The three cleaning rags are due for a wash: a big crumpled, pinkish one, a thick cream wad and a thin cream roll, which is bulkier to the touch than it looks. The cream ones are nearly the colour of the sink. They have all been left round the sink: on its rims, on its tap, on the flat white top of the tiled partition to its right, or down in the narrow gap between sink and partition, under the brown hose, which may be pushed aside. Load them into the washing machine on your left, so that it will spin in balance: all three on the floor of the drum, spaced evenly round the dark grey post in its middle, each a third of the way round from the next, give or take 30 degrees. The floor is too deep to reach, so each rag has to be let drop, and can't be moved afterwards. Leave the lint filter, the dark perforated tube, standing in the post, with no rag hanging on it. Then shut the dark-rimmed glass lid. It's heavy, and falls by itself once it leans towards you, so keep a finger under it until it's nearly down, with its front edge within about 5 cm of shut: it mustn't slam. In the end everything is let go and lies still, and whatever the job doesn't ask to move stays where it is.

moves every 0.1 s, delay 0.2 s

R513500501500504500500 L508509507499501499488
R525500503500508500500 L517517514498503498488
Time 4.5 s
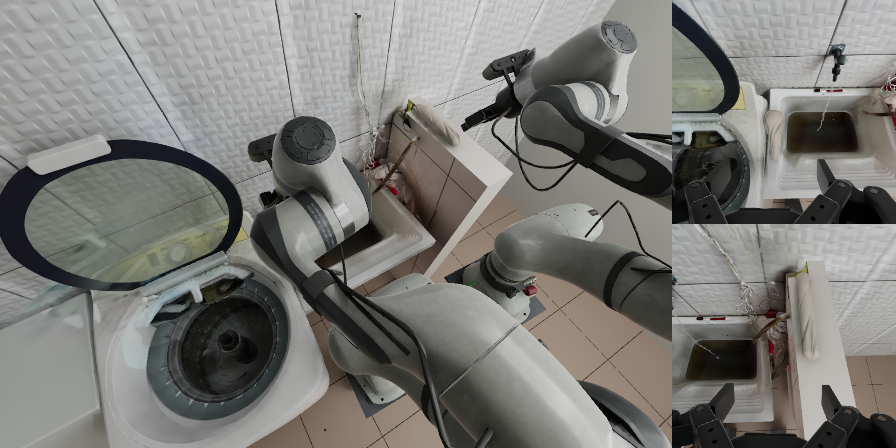C560 R593643418480587545590499543088e643598275 L467645356479589541589500546088e551596232

R546500504500514499500 L530531526498505497490
R556501504500518500500 L535537533498506496500
R564501503500520500500 L540542536497506495500
R564501502500520500500 L539541536496506495500
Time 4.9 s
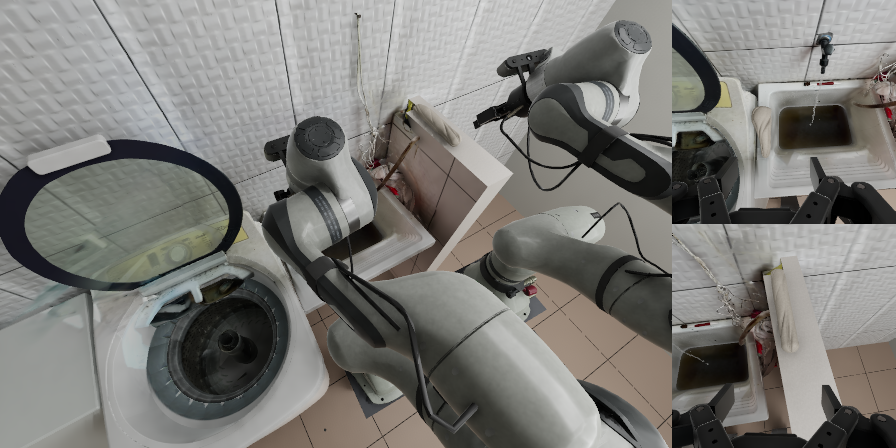C560 R609643420488587548597499525088e636600271 L478656364486591539592498539076e545591235

R563501496500520499500 L539540536496507496500
R563500492500520499500 L540541536497507496500
R560500487500519499500 L540541537497506495500
R557500484500518500500 L540540536497506495500
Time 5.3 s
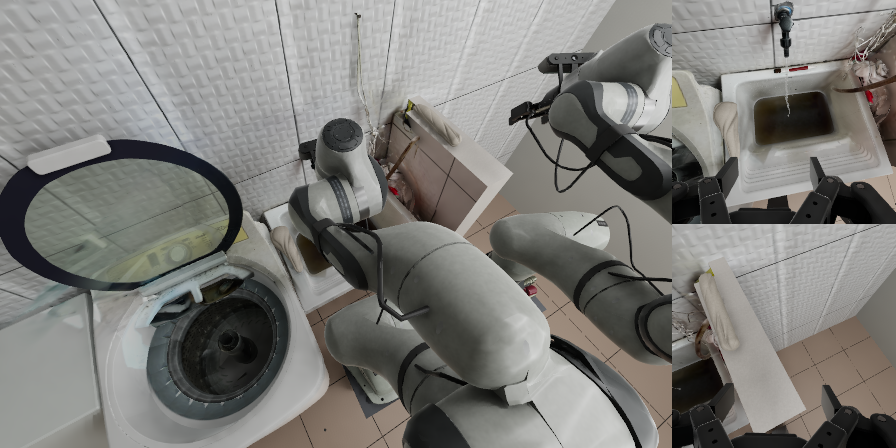C560 R633643419501587549600499499088e625601268 L493672376494594535595495531075e535581246

R547500485500515500500 L539540537497506496500
R540500487500513500500 L540540536497506496500
R527500492500509500500 L540541536497506495500
R520500495499506499500 L540541536498506495500
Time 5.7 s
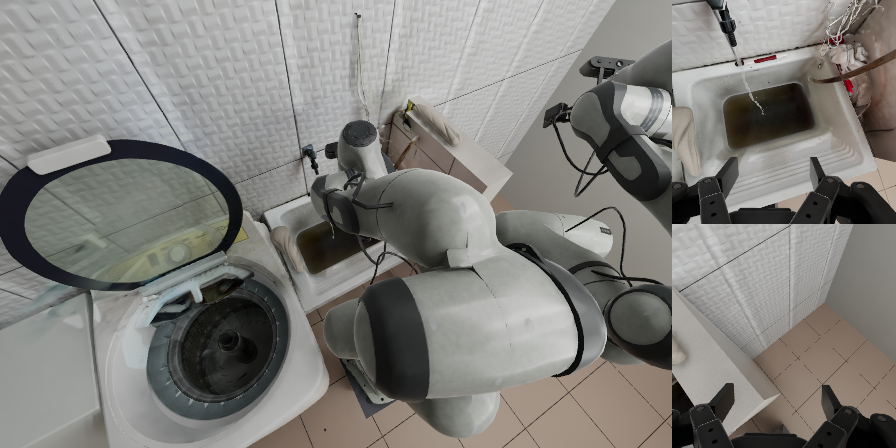C560 R656643412514587547596500472088e614601267 L512691392504596529597490521075e525572273

R509500499 L540541535499506496500
R504500500 L541541535500506497500
R500500500 L541541535501505498500
L541542534502505498500
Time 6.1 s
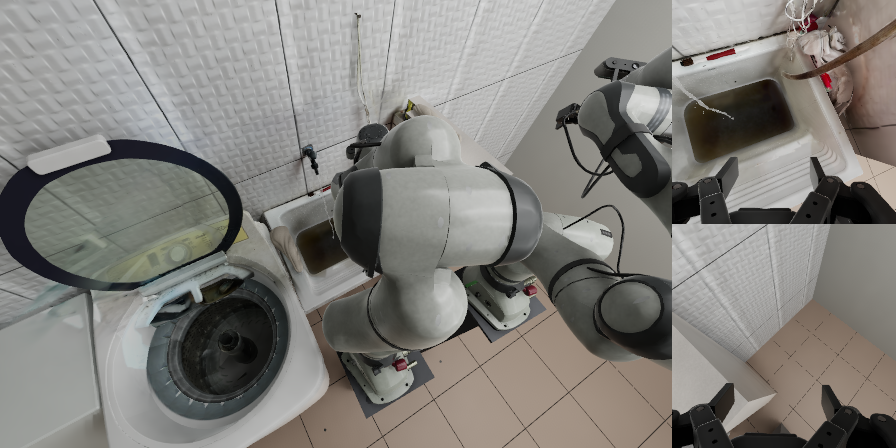C560 R661643411517587546594499467088e611601268 L527706404511596526598485513075e522571298

L542542533503504498500
L542541533504504499500
L542542532507503500500
Re505502498 L543543531509502501500
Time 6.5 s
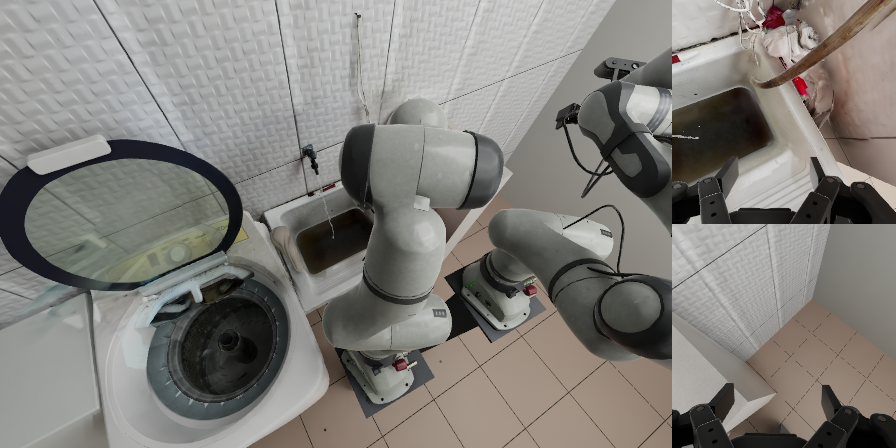C560 R661643411517587546594499467088e611601268 L547726419516594529598482504075e525582325

Re505502498 L542542528510501501500
L542540528510501502500
L535533525509501502500
L529529522508500502500
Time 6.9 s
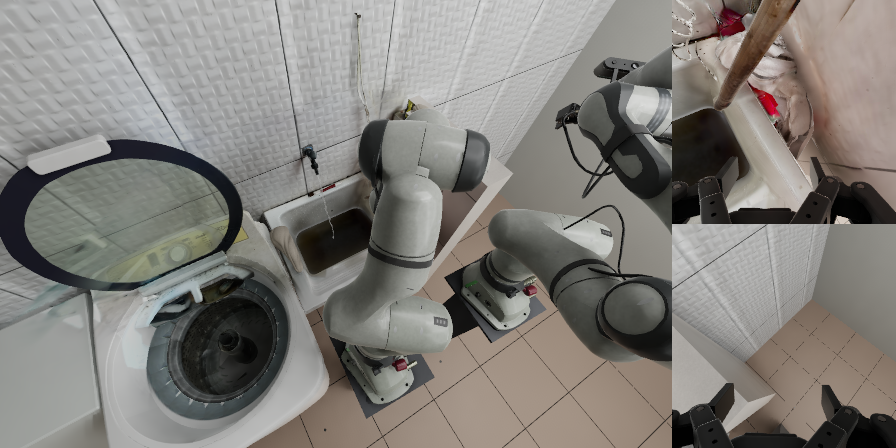C560 R661643411517587546594498467088e612601268 L563741429516591539598483500075e533596342

L519519516506500501500
L512514512504500501500
L504506505
L500501502
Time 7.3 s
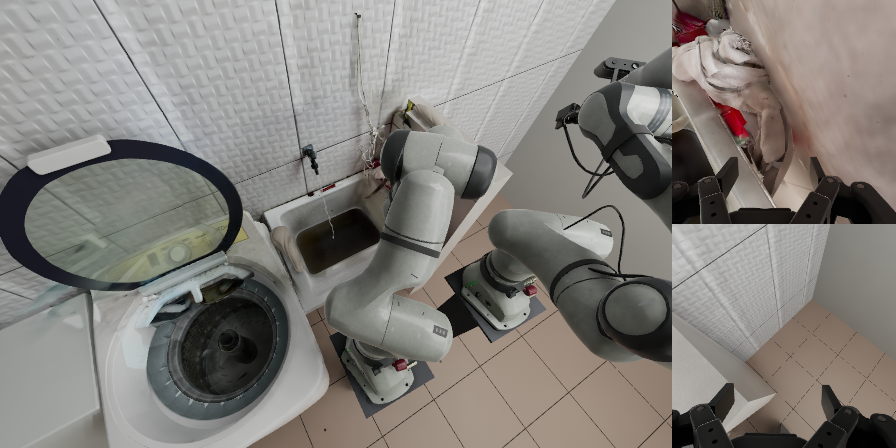C560 R661643411517587546594499467088e613601268 L575752436515586548599485497075e544610349

hold
hold
hold
hold
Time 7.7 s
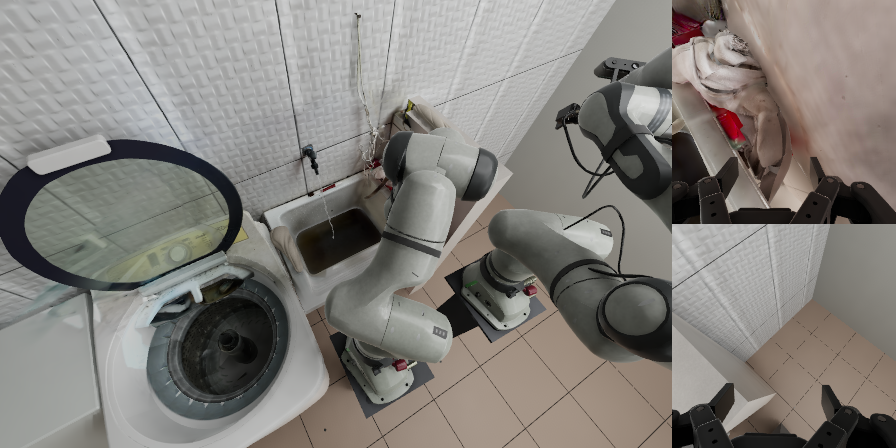C560 R661643411517587546594498467088e612601268 L575753437515586549599485497075e547612350

L501506501503502503500
L503511503506504507500
L505518504509506510500
L506520506511507511500
L503518507510506510500
L501516507508505508500
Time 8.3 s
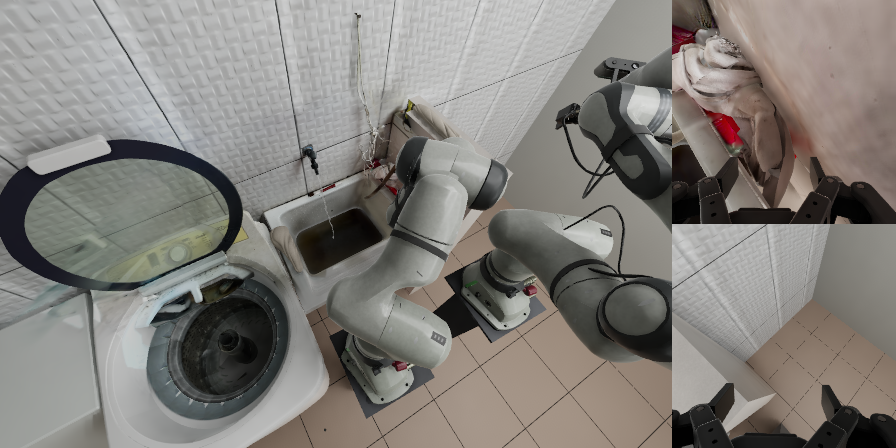C560 R661643411517587546594498467088e613601268 L577758438509582557599498487075e555619349

L502513506505504505500
L501512506503502503500
Re500501499 L499508505e507511499
L500507505e506510499
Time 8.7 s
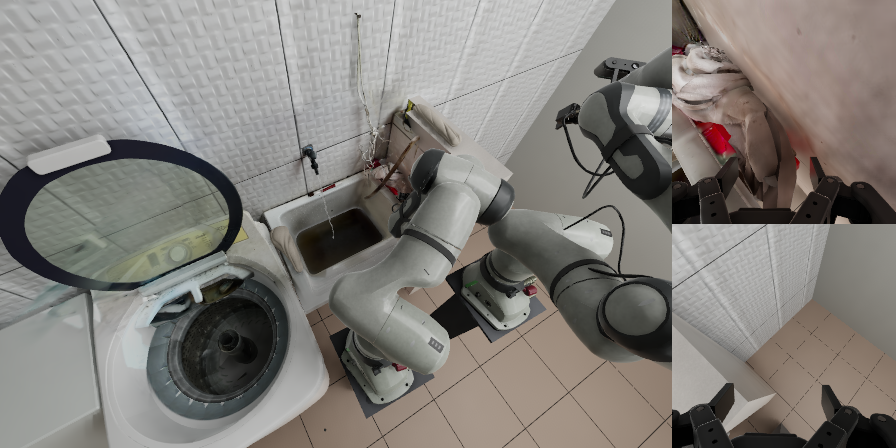C560 R661643411517587546594498467088e613601268 L577764440506578563598508482075e563628349

L500509504
Re500501499 L498509504e497509505
L499508504
L501505503
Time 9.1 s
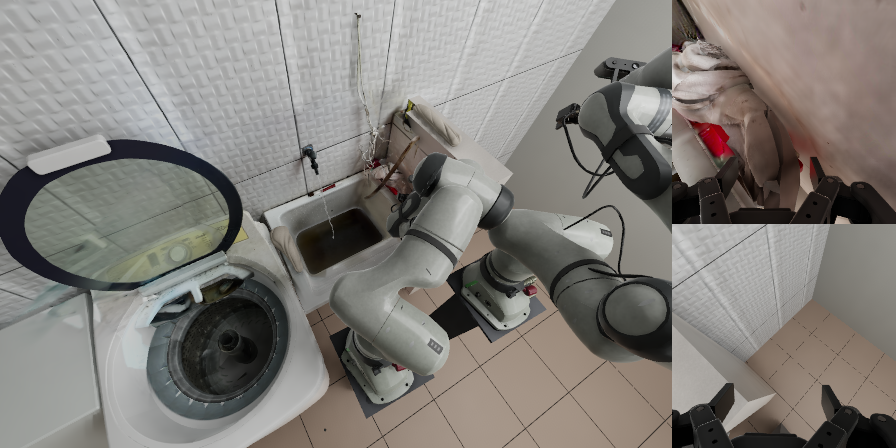C560 R661643411517587546594498467088e613601268 L577767441505577563598508482075e564631349

Re500501500 L500504502e499505502
L500505502
L500504502
L500504502
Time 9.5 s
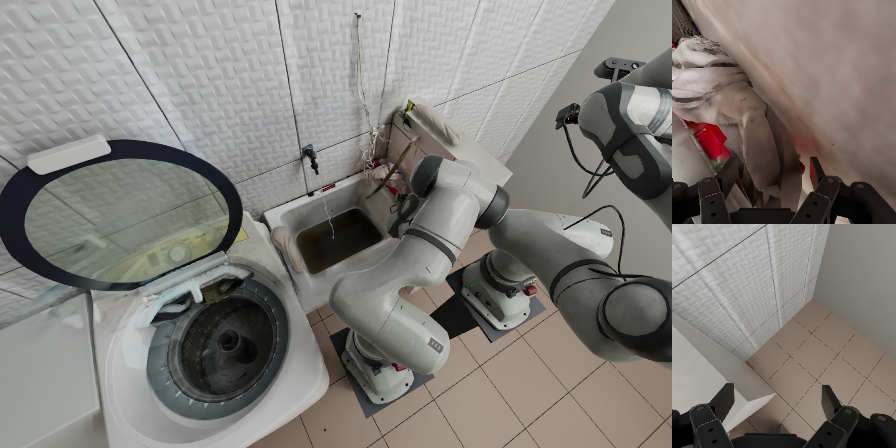C560 R661643411517587546594498467088e613601268 L577768442505577563598508482075e563633350

L500503501
hold
hold
hold
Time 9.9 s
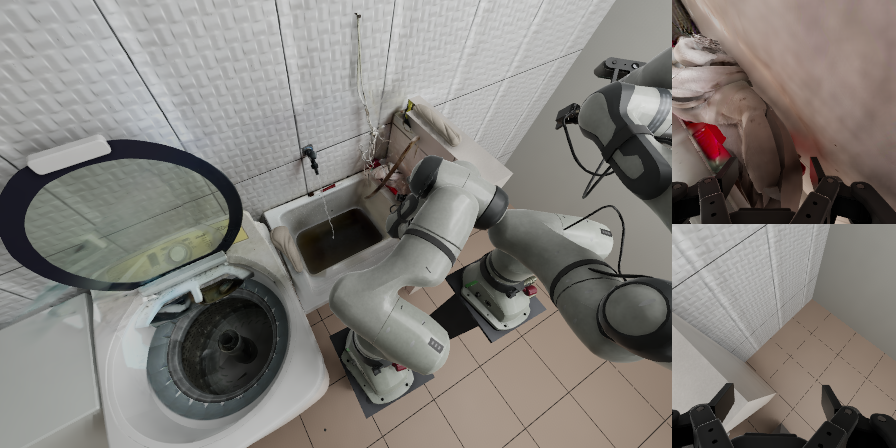C560 R661643411517587546594498467088e613601268 L577769442505577563598508482075e563634351

Re500501499 Le498502502
L501503501
L501504501
L501503500501500501460
L501502499500500501460
L502501499500500500460
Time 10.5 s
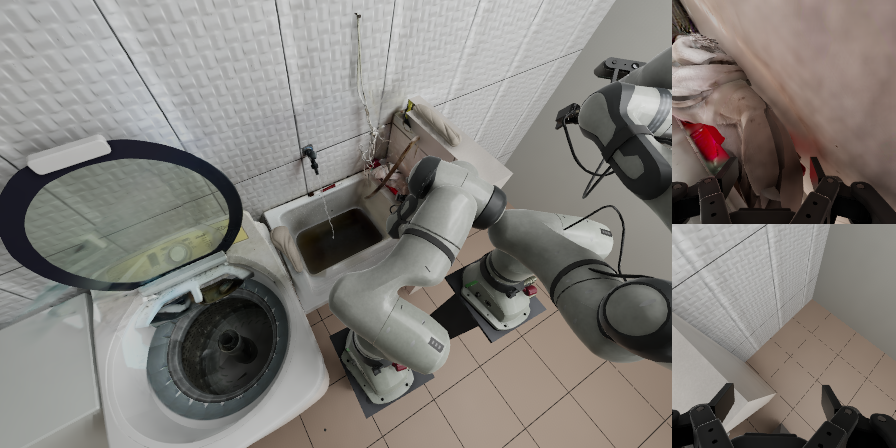C560 R661643411517587546594499467088e613601268 L577770443505577564598509482072e563635351

L503502499499501500460
L503502499499501499460
L505503499499501499460
L505503499499501499463
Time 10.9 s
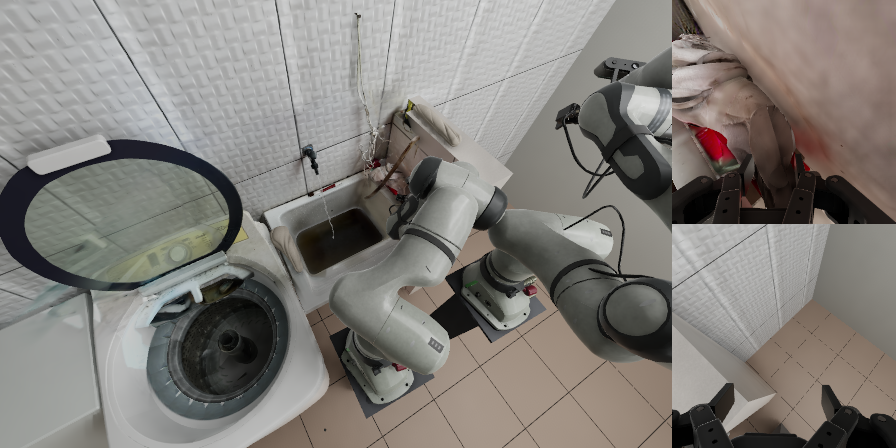C560 R661643411517587546594499467088e613601268 L576769443504577564598510482037e563635351

L505503499499501500466
L505503499499501500467
L505503499499500499467
L505503499499500499467
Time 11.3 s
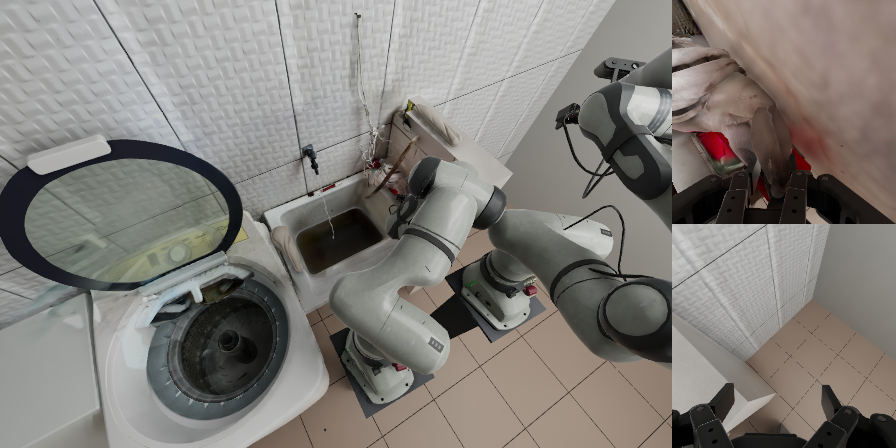C560 R661643411517587546594499467088e613601268 L576769443505577564598510482032e563635351

L505503499
L505503499
L505503499
L505503499
L505503499
L505503499
L505503499
L505503499
L505503499
L505503499
L505503499
L505503499
L505503499
L505503499
L505503499
L505503499
L505503499
L504494496498500499490
L503485492496499499490
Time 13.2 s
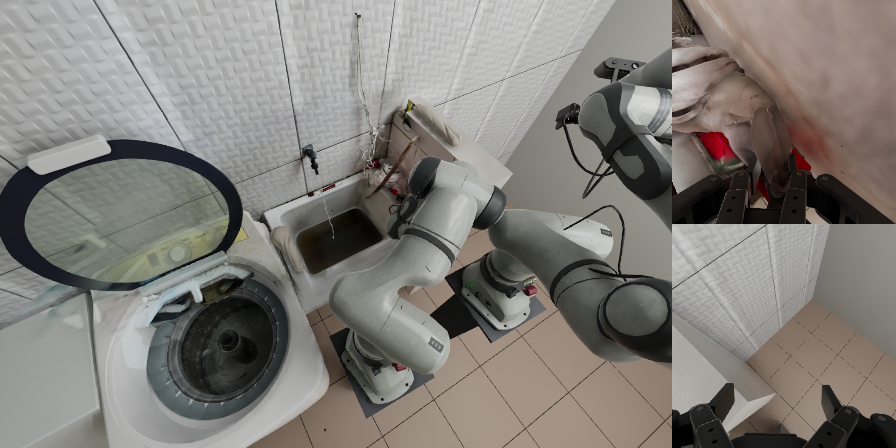C560 R661643411517587546594498467088e613601268 L576769443505577564598509482032e563633351

L501477490494499498490
L499475489494499498470
L495477489494498499472
L496479488493497499472
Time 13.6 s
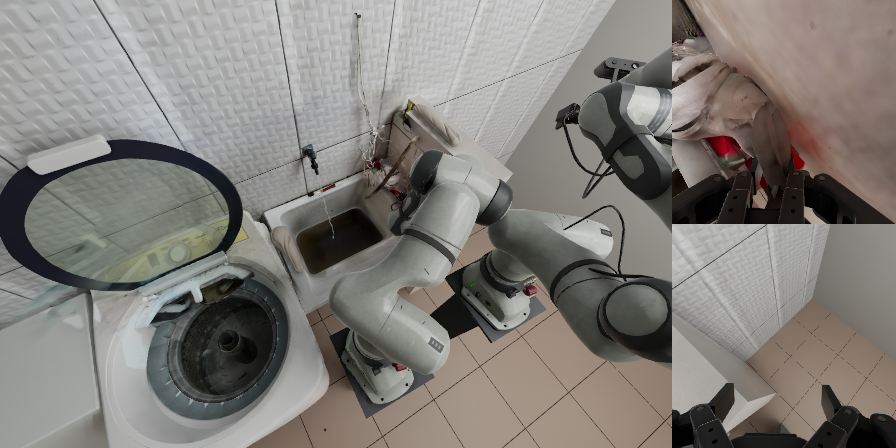C560 R661643411517587546594498467088e613601268 L577762440505581559598506483027e561625348

L497476485491496498472
L495472483489495498490
L493471480487494498490
L494472479485493498490
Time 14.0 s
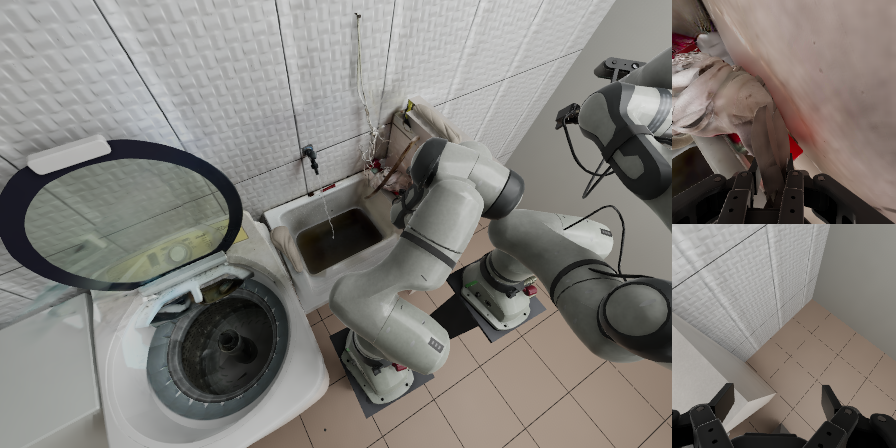C560 R661643411517587546594498467088e613601268 L575753435505587549599501488027e559612342

L497473478485493498490
L494473479486492499490
L493474479486492499490
L494475479486493498490e488477482
